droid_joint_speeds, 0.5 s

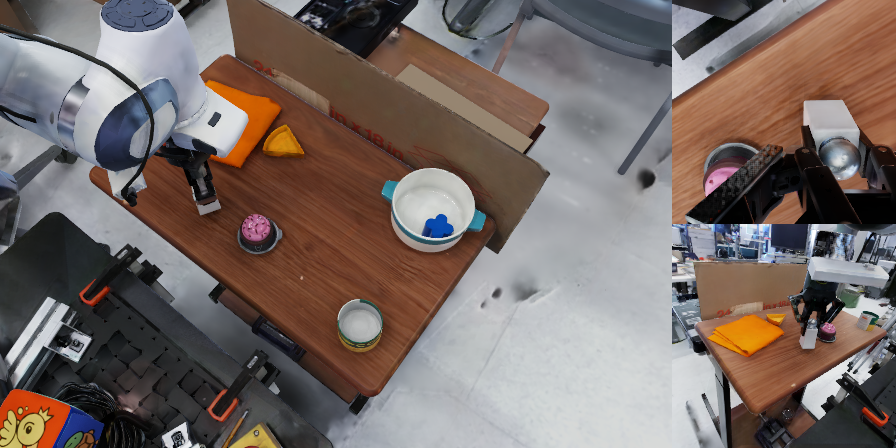R joints 17 21 -3 -134 3 153 38, 495 119 56, -2 0 -100, 46 89 -1, 31. Camera 300 -309 792, 34 28 -90, 65 -76 0

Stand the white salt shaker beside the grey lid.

[0.00, 0.03, 0.00, 0.00, 0.00, 0.03, 0.01, 1.00]
